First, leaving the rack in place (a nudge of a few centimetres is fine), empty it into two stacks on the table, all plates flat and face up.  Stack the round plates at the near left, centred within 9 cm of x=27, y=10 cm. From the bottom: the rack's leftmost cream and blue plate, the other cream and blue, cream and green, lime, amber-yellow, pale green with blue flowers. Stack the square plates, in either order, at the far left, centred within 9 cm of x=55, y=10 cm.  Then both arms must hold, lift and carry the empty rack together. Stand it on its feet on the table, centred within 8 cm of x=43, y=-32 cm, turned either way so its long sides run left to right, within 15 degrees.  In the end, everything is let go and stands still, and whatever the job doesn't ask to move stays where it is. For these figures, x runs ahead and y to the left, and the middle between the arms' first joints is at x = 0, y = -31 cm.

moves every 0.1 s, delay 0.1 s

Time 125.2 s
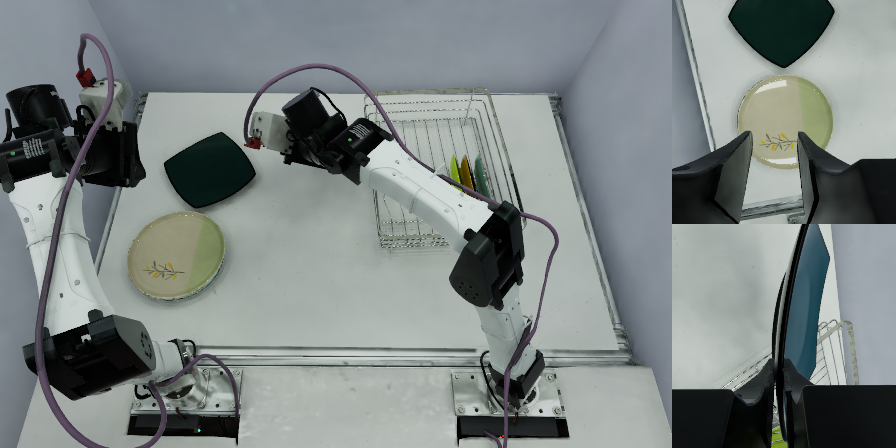C561 R486685394466569564523440577006 L409665369513572568598499482036

R453512512513482505496
R449514513513480505496
R446514513515478506496
R452508512513481506496
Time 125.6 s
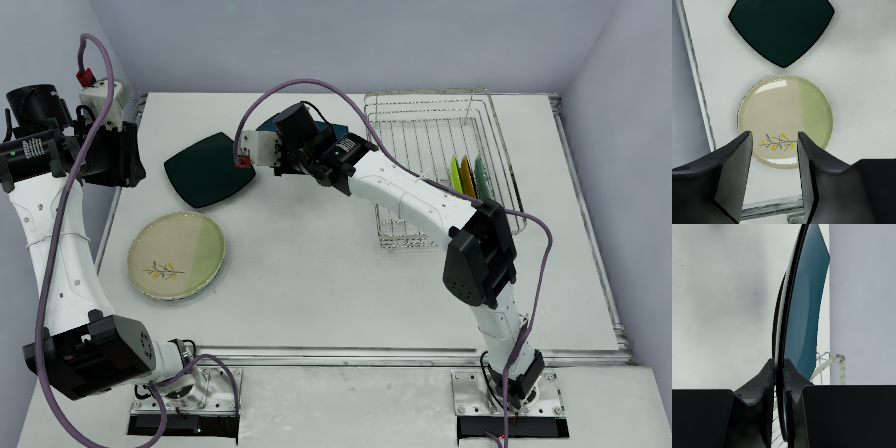C561 R477692397457565563508433574006 L409665369513572568598499482036

R448510512515479507496
R445511511515478507496
R449506509514480509496
R446508509515478509496
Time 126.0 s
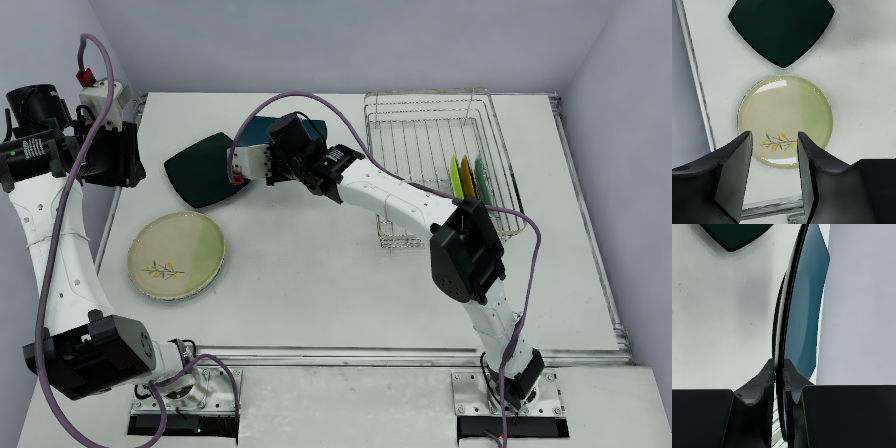C561 R469698400449561561497428570006 L409665369513572568598499482036

R445509508516477509496
R449503507515479510496
R447505507516477510496
R444503506516476510496
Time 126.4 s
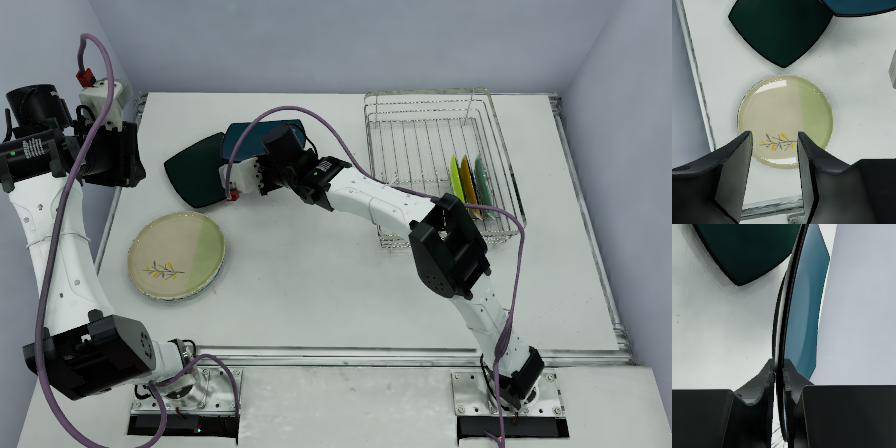C561 R460709402440558555484424563006 L409665369513572568598499482036

R448494506516478511496
R445492507518476513496
R445486507519475514496
R449474508519478516496
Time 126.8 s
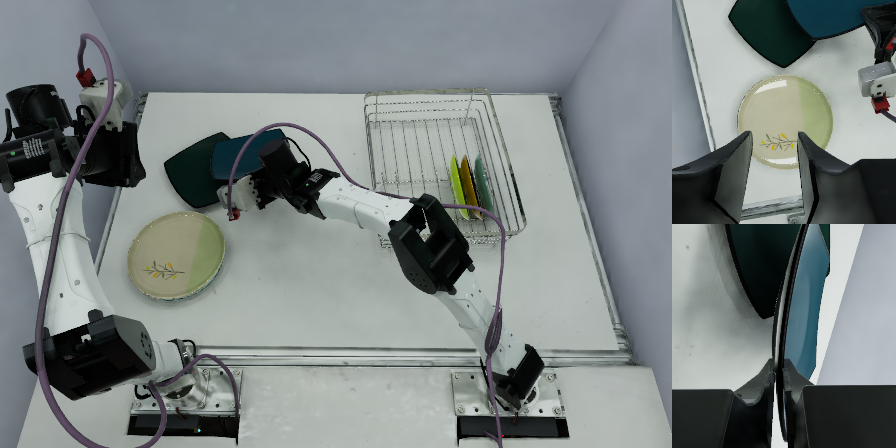C561 R452722403433558547471422555006 L409665369513572568598499482036

R451471508519478517496
R456471506518479516496
R459473505517479515496
R463473504516481515496
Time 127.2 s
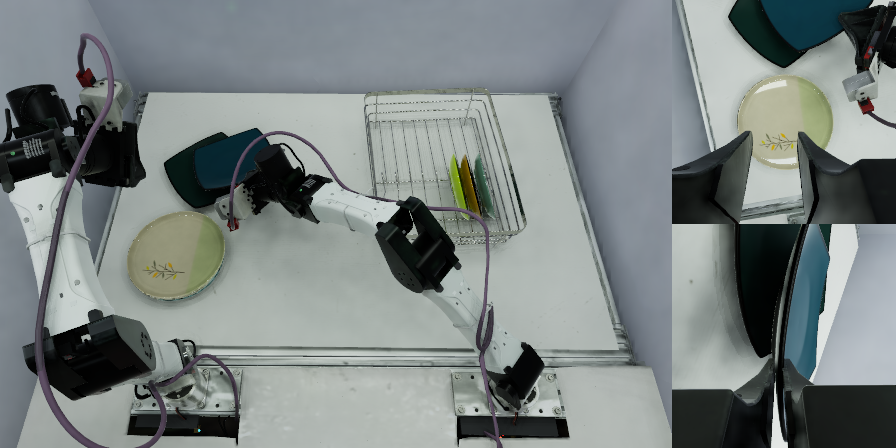C561 R444726405425553540465417544006 L409665369513572568598499482036

R469473503515482514496
R473471504514483515496
R475469505513484515496
R477470506513485515496
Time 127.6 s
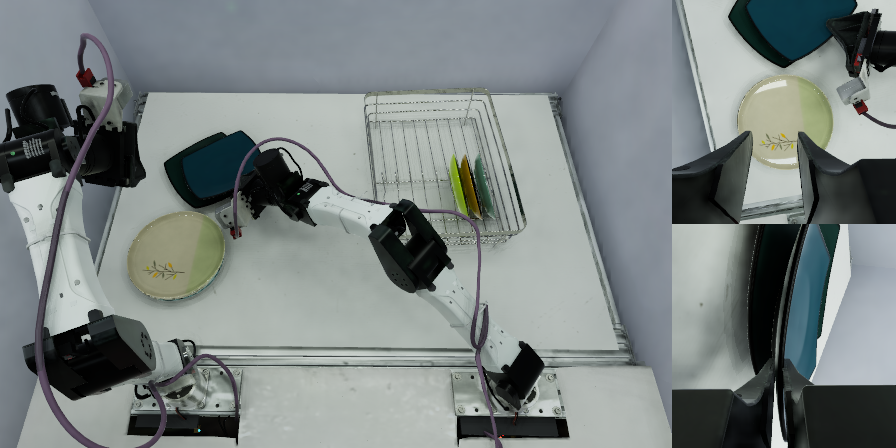C561 R441729404422551535461415537006 L409665369513572568598499482036

R478471505512486515496
R478473503512485514496
R479473502511486514496
R480471501510488513496
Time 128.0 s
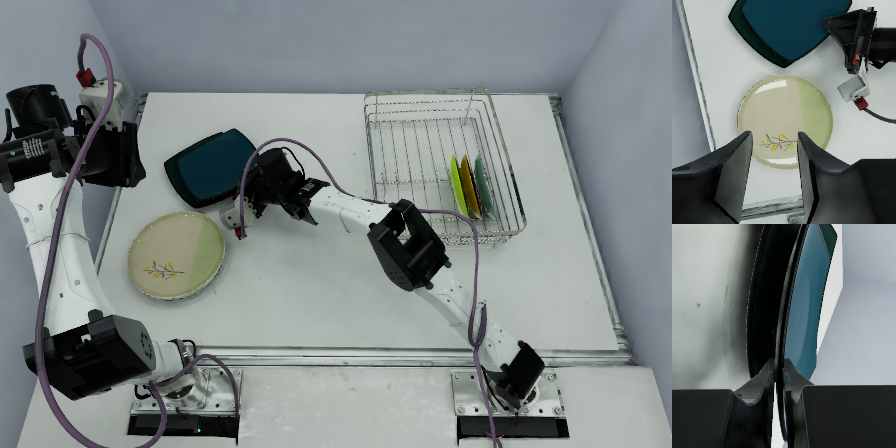C561 R440730406419548532460413530006 L409665369513572568598499482036

R481470499508489513496
R482469499507491513496
R482469499507491513496
R483469500507492513496
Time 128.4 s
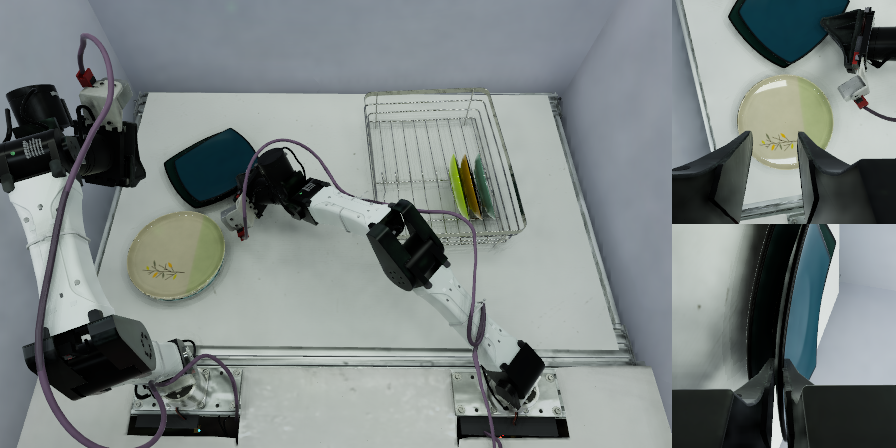C561 R439731406417547530460413528006 L409665369513572568598499482036

R484469500507492513496
R486470501507494512496
R489472502506495510496
R492476503506497508496
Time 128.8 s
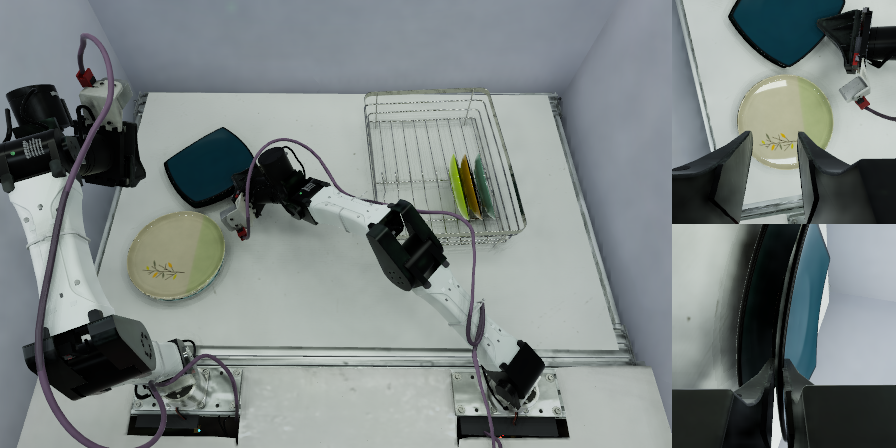C561 R436728405413542526464410524006 L409665369513572568598499482036

R495483503504499506496
R498491502503500503496
R500498501
R501502501
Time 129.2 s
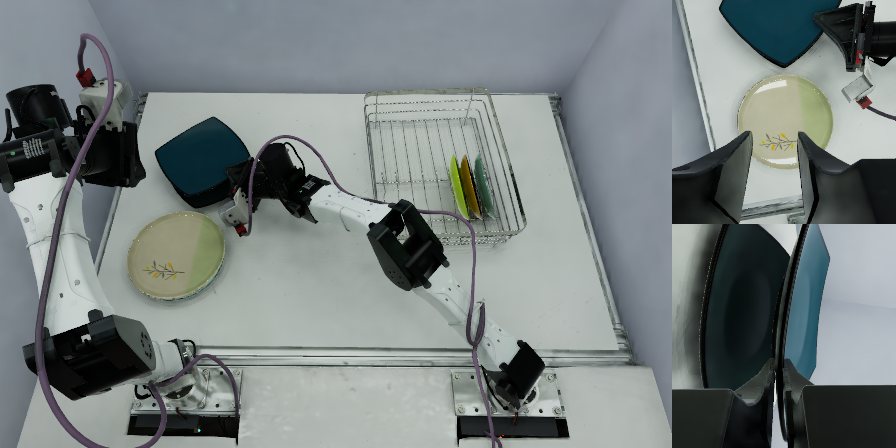C561 R434723406410535526469407519006 L409665369513572568598499482036

R502503500
R502503500
R499509501495503497496
R497516502490505495496
R497521502491505496496
R499526500491504495496
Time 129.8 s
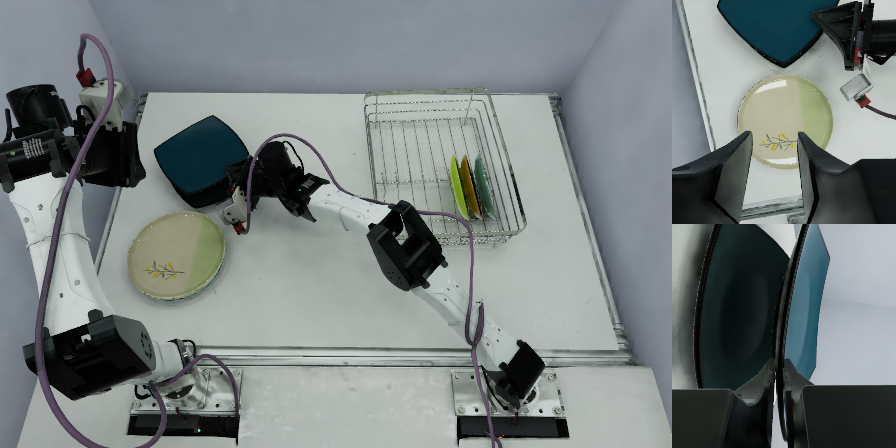C561 R433722407410535527470407520006 L409665369513572568598499482036

R502531495492503495496
R502528495493502495496
R501523495495502496496
R501520496496502497496
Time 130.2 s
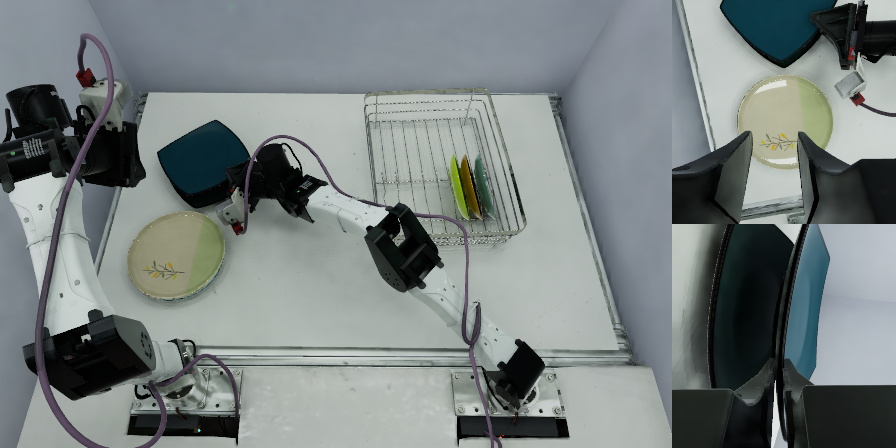C561 R433727408411538527468408524006 L409665369513572568598499482036

R501520496496502497496
R501522496496502497496
R501523496496502497496
R500520495496501498496
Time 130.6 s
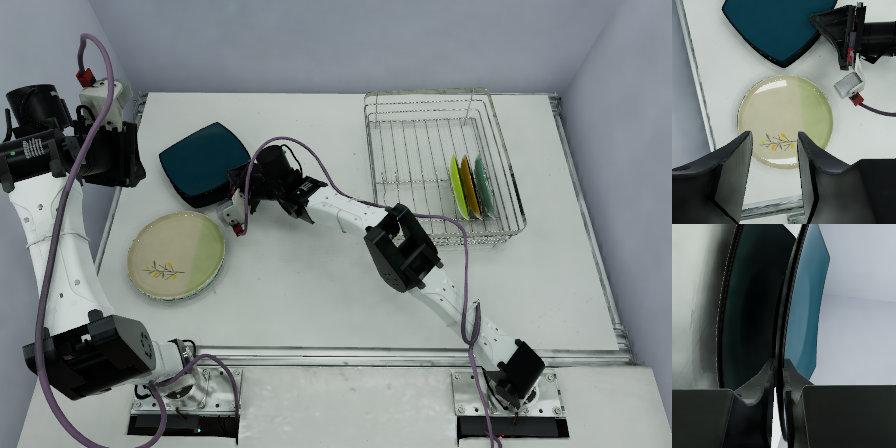C561 R434729408412539527468409525006 L409665369513572568598499482036

R500517496497501498496
R500513496497501498496
R499510496497501499496
R499510496498501499496
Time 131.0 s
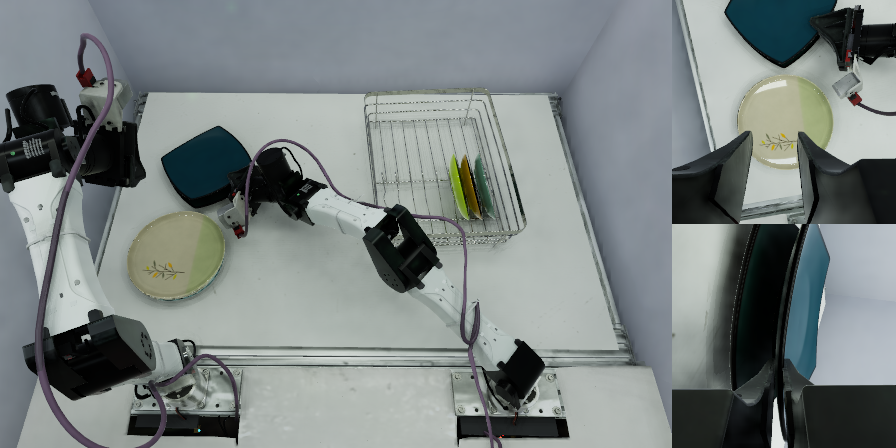C561 R434731407412539526467409526006 L409665369513572568598499482036

R499510496498501499496
R500509497
R501509498
R502508499
R501507498
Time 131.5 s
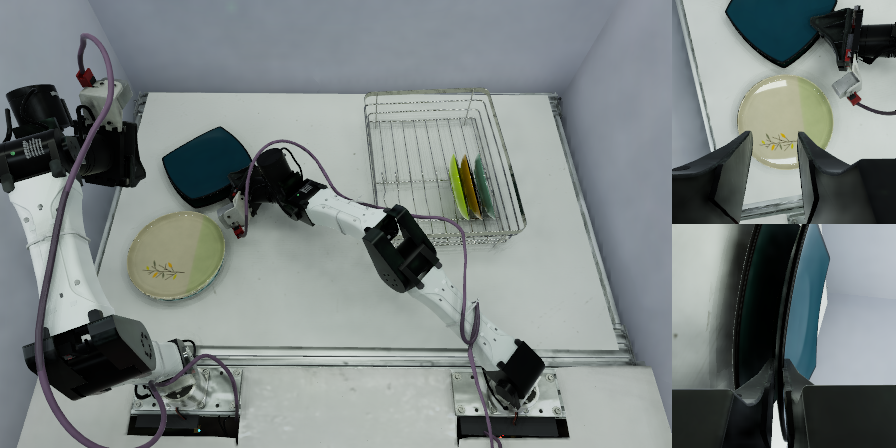C561 R434732408412540527467409527006 L409665369513572568598499482036

R501506498
R501504499
R501503499
R501503499
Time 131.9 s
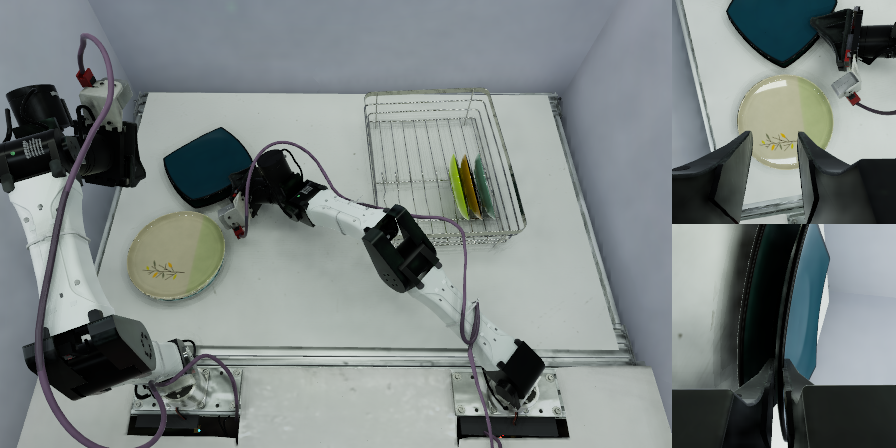C561 R434732408412539527468409527006 L409665369513572568598499482036

R501503499
R501503499
R501503499
R501503499
R501503499
R501503499
R501503499
R501503499
R501503499
R501503499
R501503499
R500501499499500499514
R499499500499500499507
R501497499499500499512
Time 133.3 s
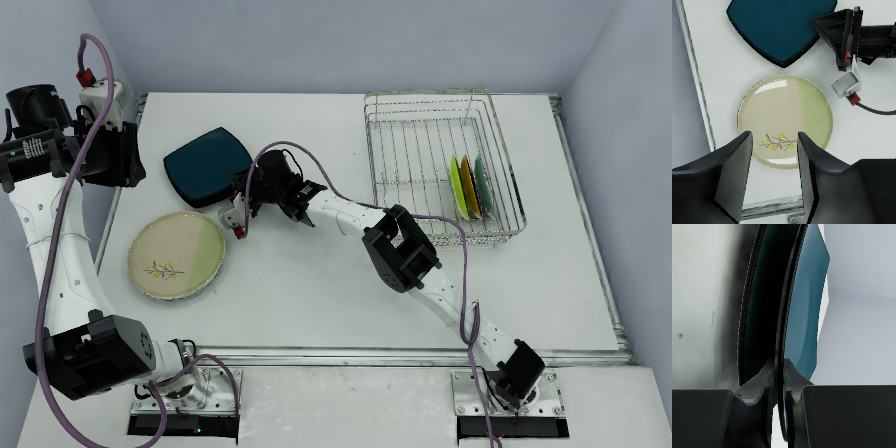C561 R434732408412539528468409527011 L409665369513572568598499482036

R503497498
R508496495498500498506
R513494492
R522485488
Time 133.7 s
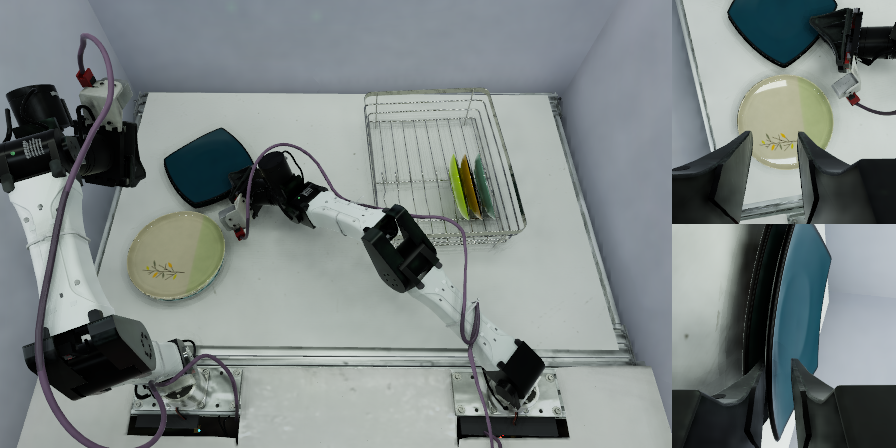C561 R435734407412539528468409525020 L409665369513572568598499482036

R528477485497501499500
R527475487493507502500
R522476493489512506500
R520479500486518509500
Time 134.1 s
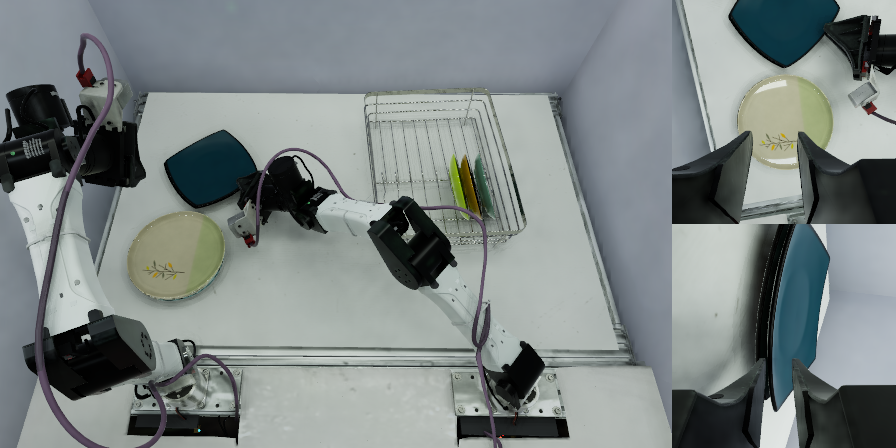C561 R442728402412538529469409527020 L409665369513572568598499482036

R522487502483521510500
R526500501479523508500
R529508502477524507500
R530510502476524507500
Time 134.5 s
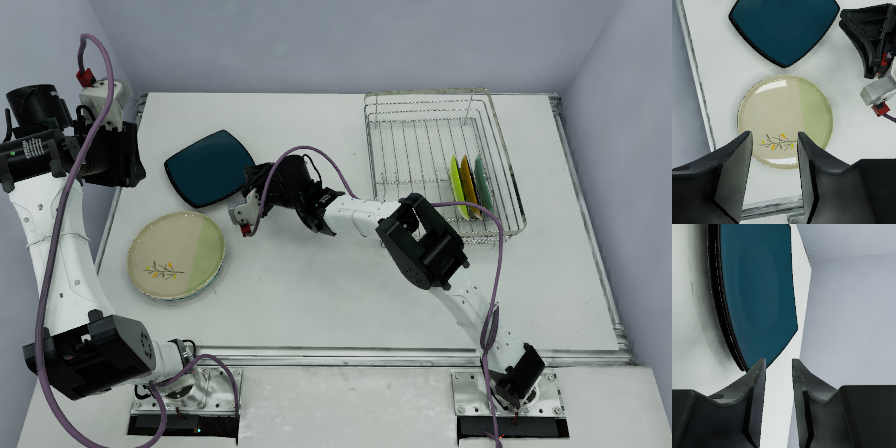C561 R446721403414530541485409538020 L409665369513572568598499482036

R531509502476524508500
R531507502476523509500
R532507502477523509500
R533508503477524509500
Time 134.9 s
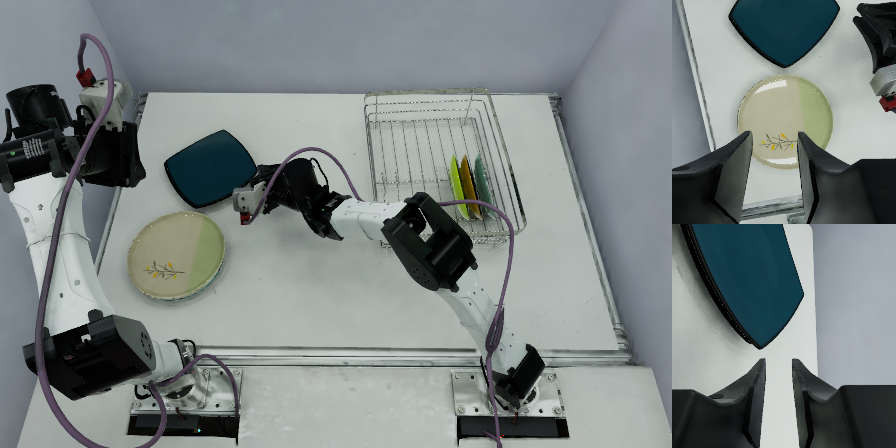C561 R453720404420529553504415552020 L409665369513572568598499482036

R534510503477524508500
R535512504476524508500
R536513503476524508500
R537514503476524508500
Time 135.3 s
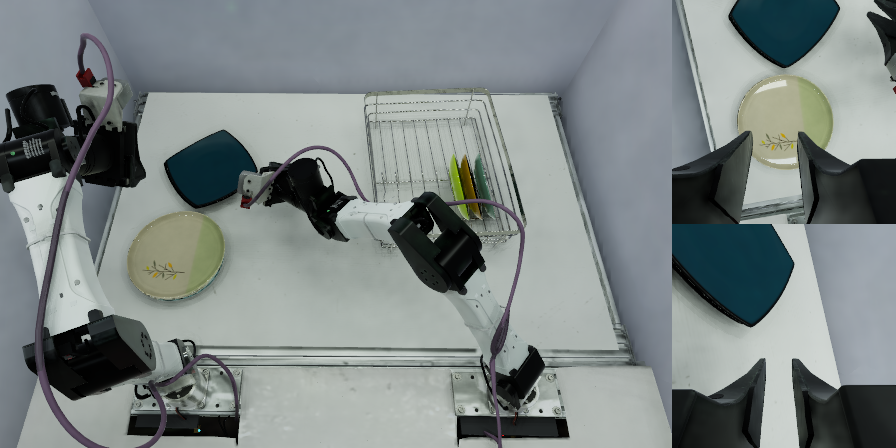C561 R459717405428528563524425561020 L409665369513572568598499482036

R539517503476525507500
R542519504475525507500
R544522504474526506500
R545524503473525505500
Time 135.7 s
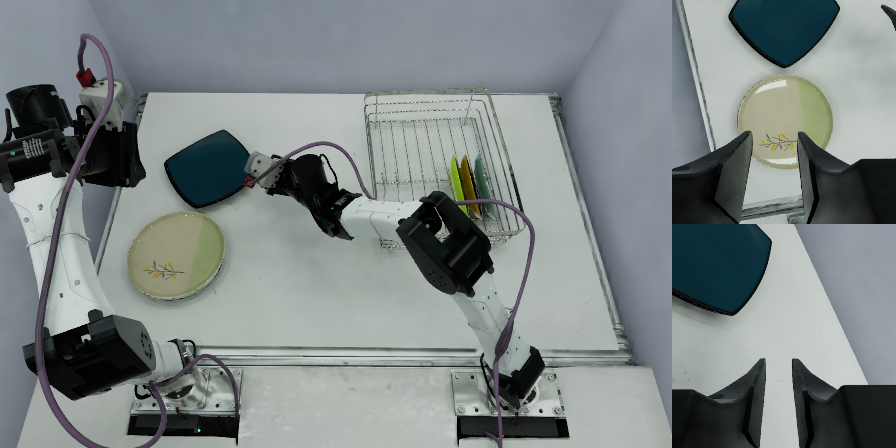C561 R465714407438528573548440564020 L409665369513572568598499482036

R546524502473525505500
R545524500473525505500
R545523499474525505500
R545523499474526505500
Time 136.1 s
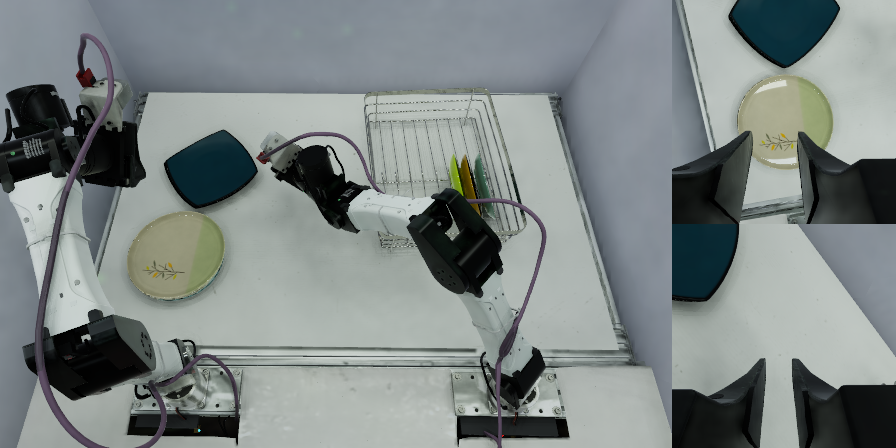C561 R473713409449534579566456561020 L409665369513572568598499482036

R545521499474526505500
R544518499474526506500
R543513500475526507500
R543509500477526507500
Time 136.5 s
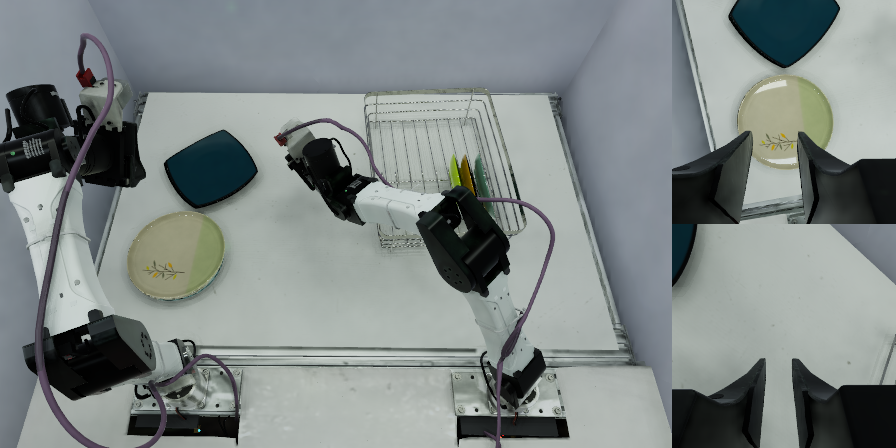C561 R481716411462544581581473552020 L409665369513572568598499482036

R543507499477526507500
R544509498477526507500
R544511496476526507500
R545513495476526506500
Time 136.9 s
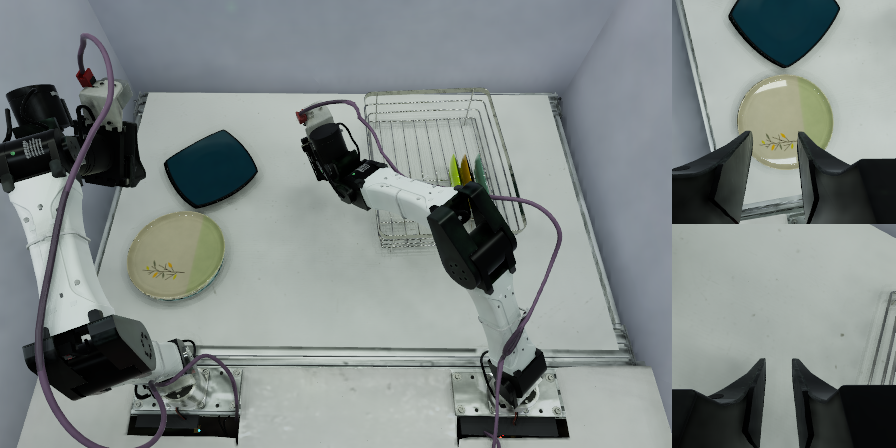C561 R489714414473552581592490537020 L409665369513572568598499482036

R544513493476526506500
R544514492476525506500
R544518490476524505500
R546520488480518502500
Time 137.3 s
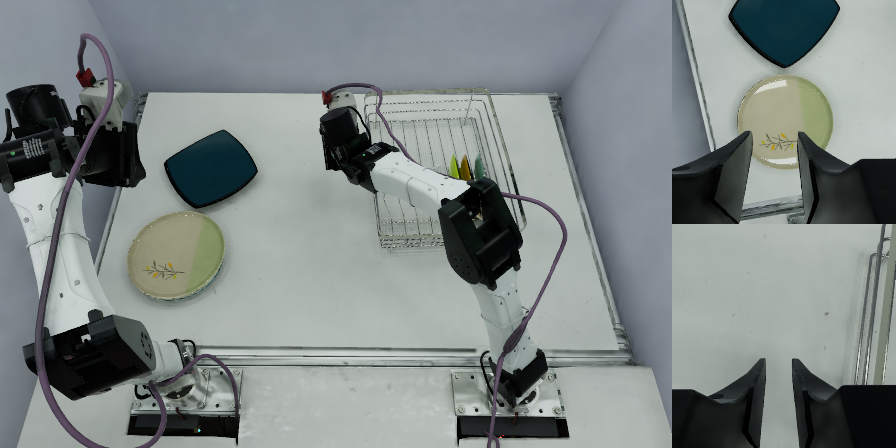C561 R497713417482560578598506519020 L409665369513572568598499482036

R547521487483512499500
R543520485486507496500
R540518484487504495500
R530516483489503495500
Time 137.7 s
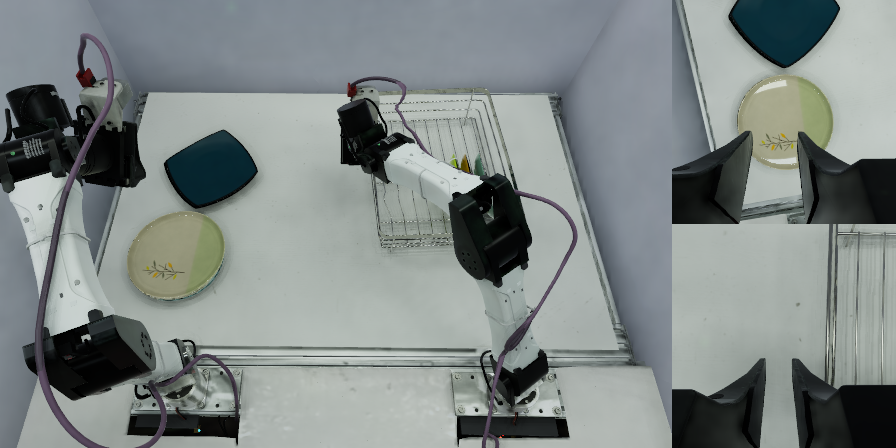C561 R505714418486563576599509510020 L409665369513572568598499482036

R527516483489502495500
R526517483489502495500
R528518485489502495500
R528518486490502495500
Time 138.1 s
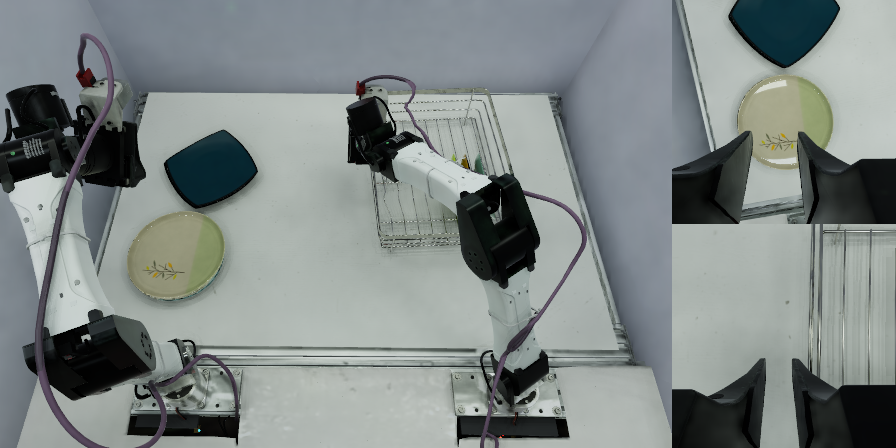C561 R508713418485564575599511510020 L409665369513572568598499482036

R529519487490502494500
R531520487490503493500
R534521487489503492500
R537522488489504491500
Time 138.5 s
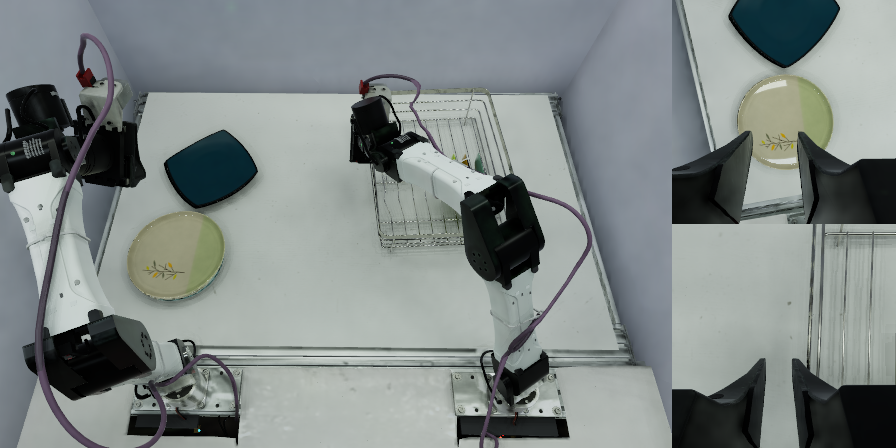C561 R509712418483563576598514511020 L409665369513572568598499482036

R538522488489504491500
R536523488489505491500
R534524486489505490500
R531524485489505490500
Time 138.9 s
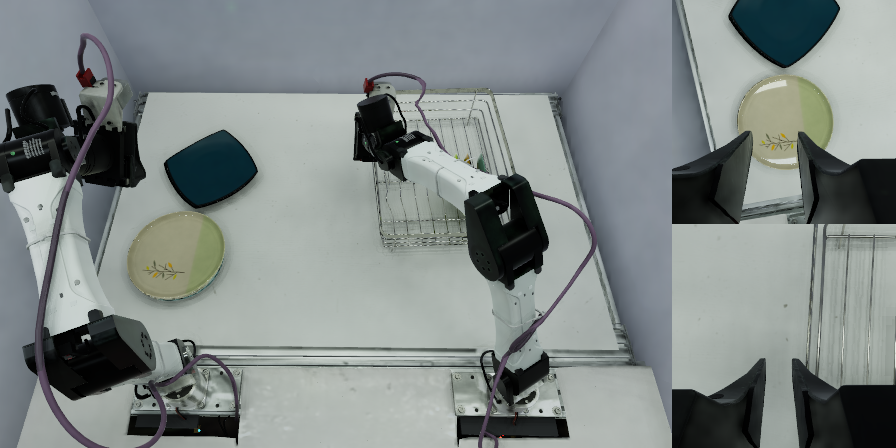C561 R511711419482563576598514512020 L409665369513572568598499482036

R530525485489504490500
R530525485489504490500
R530525485488504490500
R529525485488505490500
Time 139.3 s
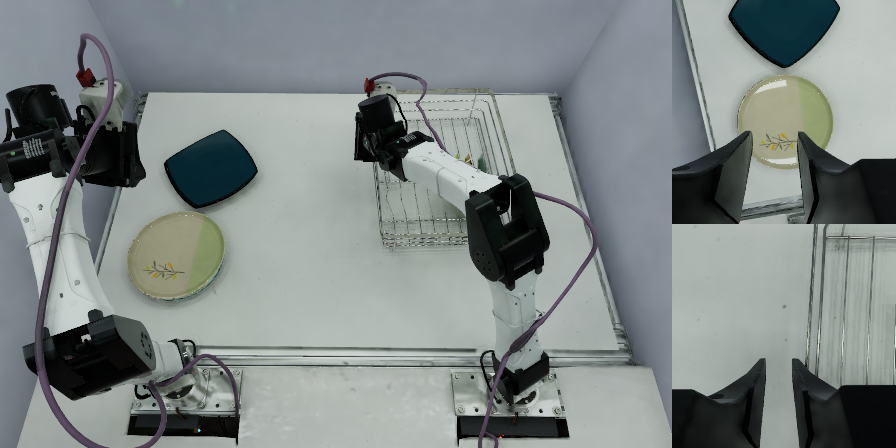C561 R511711419482562576598514512020 L409665369513572568598499482036

R526525485488504491500
R522525484488503491500
R516524482489502492500
R512523482489501493500
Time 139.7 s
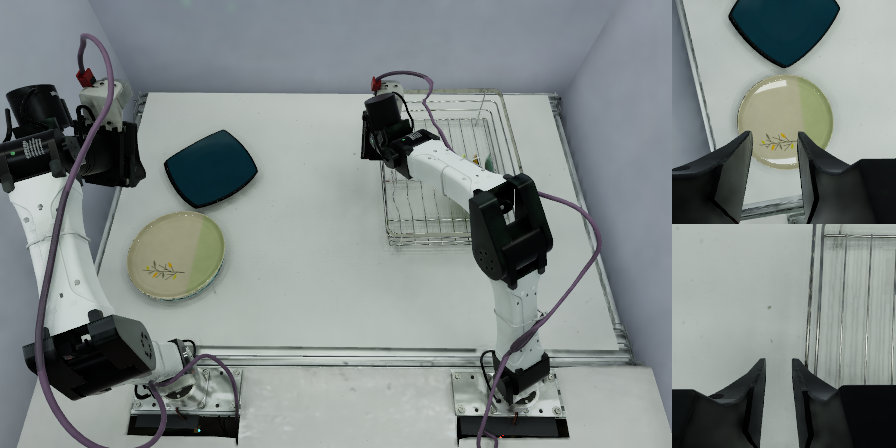C561 R515712420486564576599512509020 L409665369513572568598499482036

R509522483490501494500
R507519484491501495500
R506518486492500496500
R505517486492500496500
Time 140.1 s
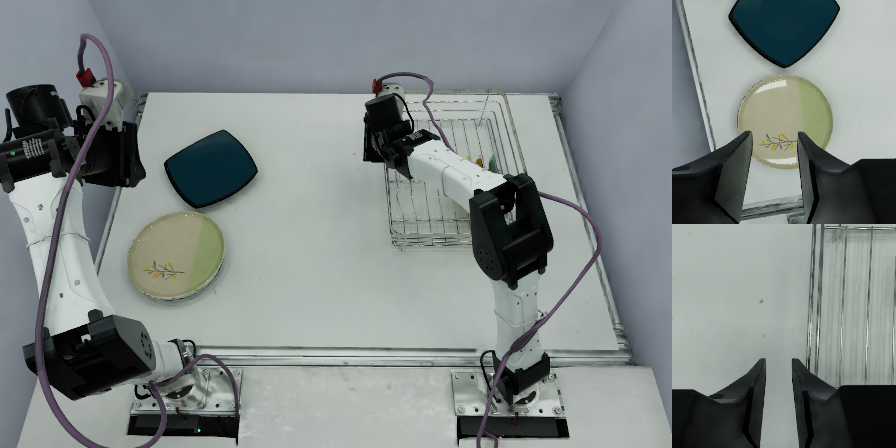C561 R517713419488565575599510508020 L409665369513572568598499482036

R505517487492500497500
R503515489493500497500
R502514490494500498500
R502514491494500498500
